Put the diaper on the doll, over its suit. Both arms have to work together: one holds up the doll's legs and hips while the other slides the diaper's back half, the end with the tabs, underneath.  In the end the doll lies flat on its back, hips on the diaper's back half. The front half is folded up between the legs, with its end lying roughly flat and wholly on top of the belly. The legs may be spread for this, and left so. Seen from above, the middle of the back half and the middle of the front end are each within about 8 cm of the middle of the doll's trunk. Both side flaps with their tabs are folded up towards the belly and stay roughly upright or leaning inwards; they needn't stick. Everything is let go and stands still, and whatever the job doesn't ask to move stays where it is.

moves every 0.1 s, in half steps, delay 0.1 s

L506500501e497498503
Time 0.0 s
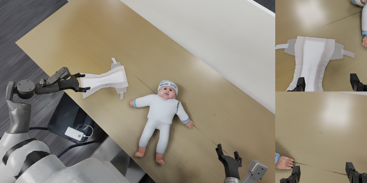C574 R614679233533558575591502458072e532671140 L439681316573558536544501410073e383653214

L521500505500506498500e490496516
L543502507501516494500e481490533
L559508511502520492500e473484549
L574512510500524492500e468478563
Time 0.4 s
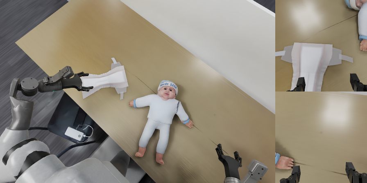C574 R614679233533558575591502458072e532671140 L447681318578555531536501407073e379650220

L583518504497526493500e467470577
L586528500495526493500e467462587
L581538493493526494500e471454594
L570550491490522500500e476446601
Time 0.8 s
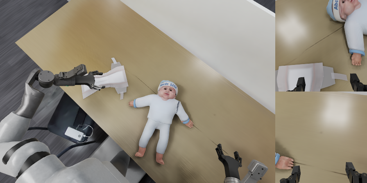C574 R614679233533558575591502458072e532671140 L464685318585550514518497402073e373643237

L555562491489518504500e483438605
L536572494488514510500e494432605
L512580501489508514500e502426603
L489582512492502519500e512422597
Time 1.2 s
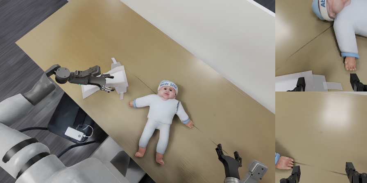C574 R614679233533558575591502458072e532671140 L473695318585553503510491401073e371632255

L464584523493496523500e520422588
L446580533496494526500e528424580
L431570544502492527500e532428570
L427552556507490526500e534434559
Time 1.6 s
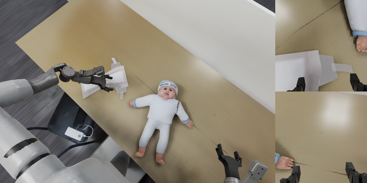C574 R614679233533558575591502458072e532671140 L465712326575566506516491402073e376615274

L427538556507490524500e533442548
L433524553507492522500e529454535
L447510546509494516500e523464525
L471502531507496508500e519474518
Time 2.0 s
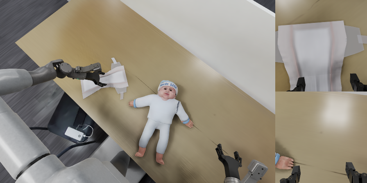C574 R614679233533558575591502458072e532671140 L452717336564575514523499403073e381606282

L486506507e508490508
L494506501
hold
Le503496503
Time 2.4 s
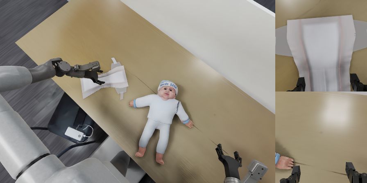C574 R614679233533558575591502458072e532671140 L451718337563576515523500403073e382604283

Le505492505
R497498505e502500498
R489488520503494497500e511498498
R479478542505488495500e520494494
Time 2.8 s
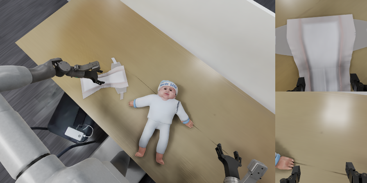C574 R613679234533558575591502459072e533670139 L450718337563577515523500403073e383604284

R466468562506484493500e532490493
R451464575506478491500e541486492
R435464582506474491500e545482489
R423472581506474493500e550478486
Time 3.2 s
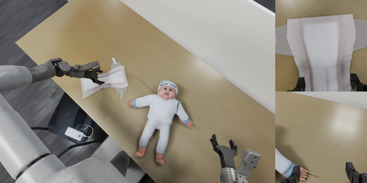C574 R603672249523552582596499473072e540668137 L450718337563577515523500403073e383604284

R408482576505474495500e554472485
R398496566500474500500e557468484
R390514552495474503500e559464484
R392530536493476505500e557460482
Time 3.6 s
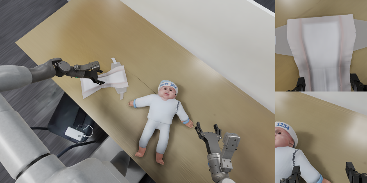C574 R582670263508550586600500491072e551661134 L450718337563577515523500403073e383604284

R393550514488480510500e553456481
R403564493481486512500e551454480
R414576473477490511500e547452482
R425584457473492511500e543450481
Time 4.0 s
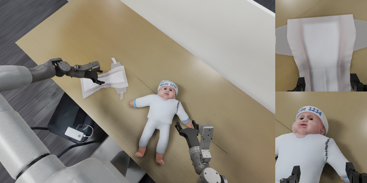C574 R564681264495558581600508500072e561654131 L450718337563577515523500403073e383604284

R437588441471496512500e537452481
R453584433471500510500e531454482
R465580427472504508500e526458483
R475568429472504506500e521462486
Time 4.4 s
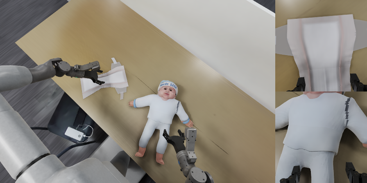C574 R551700250488574566598518497072e568644127 L450718337563577515523500403073e383604284

R481554437476504505500e517470489
R488540450483504504500e512478492
R494524470489502502500e507486495
R500508490e502494498
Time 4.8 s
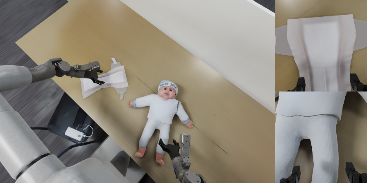C574 R548709240487582556598521492072e571639125 L450718337563577515523500403073e383604284

hold
hold
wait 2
Le488512487
Le485516484
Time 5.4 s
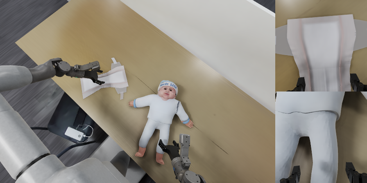C574 R548709239487582555598520492072e571638125 L450718338562577515523500403073e382604283

Le490510490
hold
hold
hold
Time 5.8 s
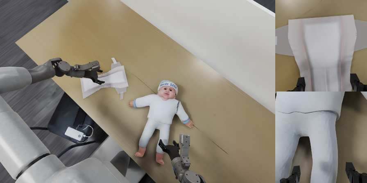C574 R548709239487582555598520492072e571638125 L450718338563576515524500403073e381605282

hold
hold
Le505492505
Le505492505
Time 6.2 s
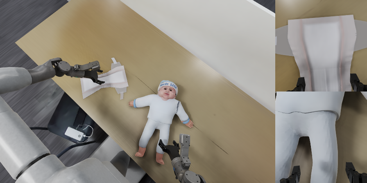C574 R548709239487582555598520492072e571638125 L450718338563576515524500403073e381606282

hold
hold
hold
hold
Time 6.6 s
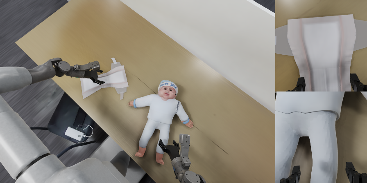C574 R548709239487582555598520492072e571638125 L450718337562577515523500403073e382605283

hold
hold
hold
hold
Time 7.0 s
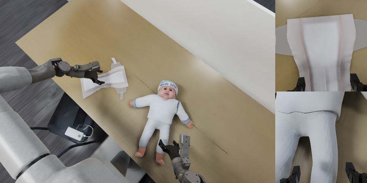C574 R548709239487582555598520492072e571639125 L450718337563577515523500403073e381607281

R500512502 L502510500500500500495e471552465
R500524502 L504522501500500500495e465580452
R497530503 L513522507499496496500
R497530503 L510520510
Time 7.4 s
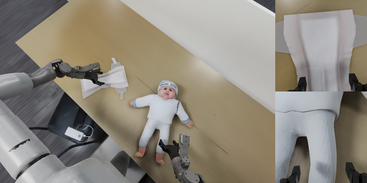C574 R549713240488582555598520492072e571640125 L450722337562577515523500403068e378615277

R497524503 L507518506
R496518501 L503518503500498500494
R496514501 L503520503500500500494
R494512501 L502522500
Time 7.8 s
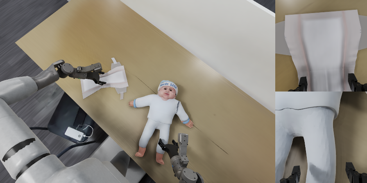C574 R549717240488583555598520492072e570641126 L451725338562577515523500403064e378623275

R494512499 L502520500
R494512499 L502518500
R494512499 L502518500
R494508501 L502514500
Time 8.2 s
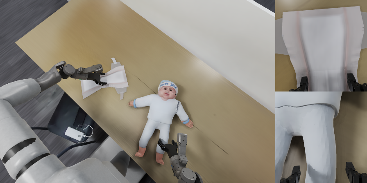C574 R548718240488583555598520492072e570642127 L452729339563577515524500403063e379627274

R494510501 L500510498
R496512501 L500508498
R494512501 L500508498
R494512501 L500506498
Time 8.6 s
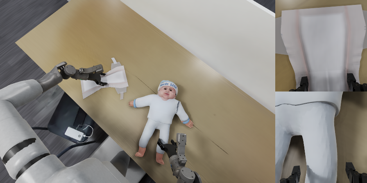C574 R548720240488583555598520492072e569643127 L452730339563576515524500403063e379629273

R494512499 L498506498
R494510499 L498506498
R494510501 L498506498
R496508501 L500506498
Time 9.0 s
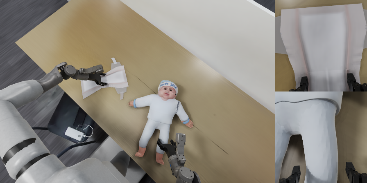C574 R548722240488583555598520492072e569643127 L452731339562577515524500403063e380630273

R496508499 L500506498
R496508499 L500508498
R494508501 L498506498
R494508501 L500506498
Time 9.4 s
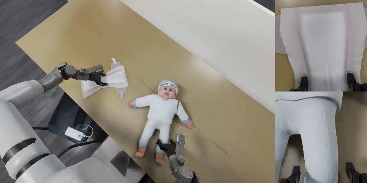C574 R547723240488583555598520492072e569644128 L452732339562577515524500403063e380631273

R494510501 L500506498
R496508499 L500506498
R496506499500500502464 L498506498
R498504500500500500464 L498506498
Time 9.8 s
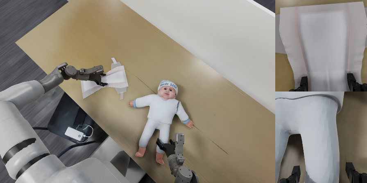C574 R547724240487582555598520492061e568644128 L452732339562577515524500403063e380631273

R500504500500500500460 L500506498500500500468
R500502500500500500460 L500504498500500500468
R500502500500500500460 L498504498500500502480
R500504498500500500460 L498504498500500502485
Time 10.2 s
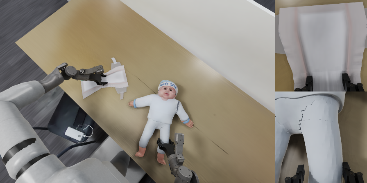C574 R547724240487582555598520492059e568644128 L452733339563576515524500403048e380632273

R500502498 L497504497500500502485
R498502498 L497504497500500500485
L498504498
L498504498
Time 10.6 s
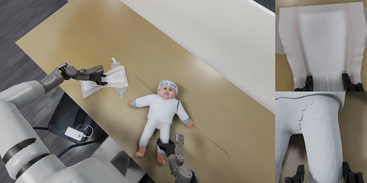C574 R547724240487582556598520492059e568644128 L452733339563576516524500403048e380632273

L498504498
L498504498
L498504498
L497504497
L497504497
L498504498
L498504498
L497504497
L497504497
L497504497
L497504497
L497504497
L497504497
L497504497
L497504497
L497504497
R502490500 L498498498
R503478503 L498492500
R503480505 L500492500
R506472511 L497494493500494500490
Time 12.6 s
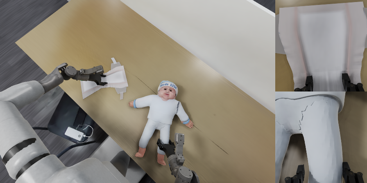C574 R547723239487583554598521492059e569644128 L451733339562577515524500403048e379630273

R507464514 L495494485500490500490
R509460516506500499490 L493496478500490500490
R507458516506500499490 L493494478500490498490
R505466513 L496494483500492498490
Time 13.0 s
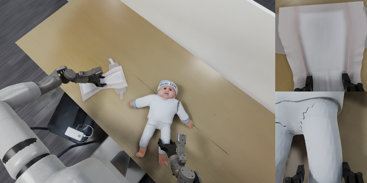C574 R548718240487583554597521492059e569643127 L449732335560577521532500405048e377627272

R502466517506502499490 L496496483500492498490
R498464520504504499490 L496494483500490498490
R496462520504504499490 L494496480498490500490
R495460521506504499490 L496496479498490500490
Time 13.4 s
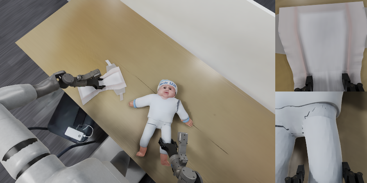C574 R548713242489583555597520489059e569643127 L447733332558577525539500408048e375622271

R496466520506504499490 L499494485500492498490
R488470520504506501490 L499494484500492498490
R481470520504510501490 L498494481500490498490
R478468524506510501490 L501496478498490498490
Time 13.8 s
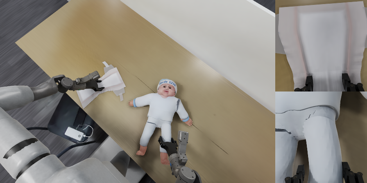C574 R547710243492582556597519485059e569644128 L446732329557577529545501411048e374619270

R478468524506510501490 L500496480498490498490
R483472523506508501490 L501494486500492498490
R481474522506510501490 L503494484500492498490
R480476524504512501490 L506494481500490498490
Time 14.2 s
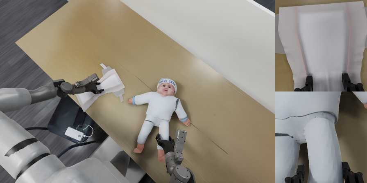C574 R543706246497582557595519477059e565650131 L444732325554577533552501414048e372617269

R476476525504512501490 L507494479500490498490
R476476524506512501490 L504496480498492498490
R477478520506510501490 L505496485498492498490
R479480520504508501490 L507496487500492498490
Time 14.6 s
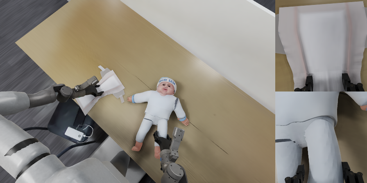C574 R540704249503582558593519469059e561655134 L444732321552577537557501418048e371617266

R481480520504508501490 L509494486500492498490
R483480521506508501490 L507494485500492498490e498496498
R486482519504508501490 L509494488499494496490
R486482517504508501490 L509496488498496498490
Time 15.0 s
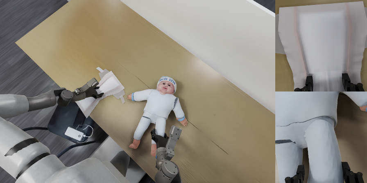C574 R537703252506582557591519463059e557659137 L445732318550577540561501421048e370617265

R488482518506506501490 L506496489500494498490
R491484514504504501490 L506496489
R493486513 L508496493
R493486513504504501490 L508496493500496498490
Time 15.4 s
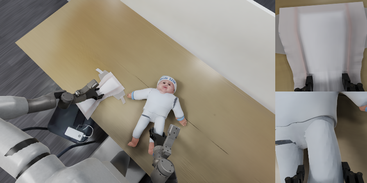C574 R535702253508582557590519460059e555662140 L445732316549577541564501423048e370617264

R495488511504504501490 L506496493
R495488511504504501490 L508496490498496498490
R495490511 L508496493
R495490511504504501490 L508496493500496498490
